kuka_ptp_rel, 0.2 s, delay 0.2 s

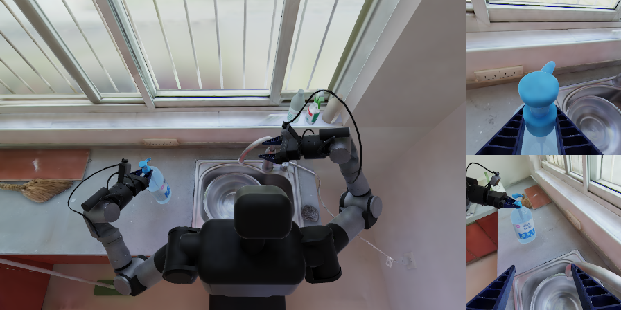R joints -49 -56 -3 -112 -112 76 -98, 374 -59 632, 19 92 -34, 93 -28 -25, 68. L joints 11 42 57 -118 93 78 112, 354 424 492, 83 -35 -44, -31 -94 16, 34. Camera -132 39 1575, 45 2 -89, 0 -100 -2

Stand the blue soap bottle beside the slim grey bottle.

R: PTP_REL {A1 -0.41, A2 0.86, A3 0.38, A4 0.42, A5 -0.60, A6 0.37, A7 -0.74}
R: GRIP(69.0)
L: PTP_REL {A1 -4.62, A2 2.28, A3 -6.08, A4 -1.44, A5 2.99, A6 0.72, A7 -1.58}
L: GRIP(0.0)
